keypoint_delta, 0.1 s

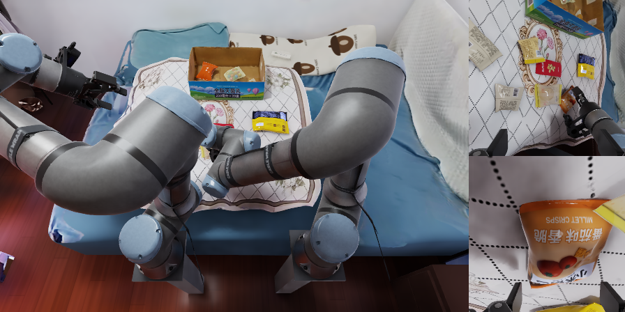R 38 896 609, 45 79 41, -65 -2 76, 77. L -367 595 578, 62 75 23, 77 -64 1, 87. Camera 931, -2 85 53, 100 2 0

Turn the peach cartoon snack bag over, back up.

R499503499497499504504498498 L500500500503497500496503500
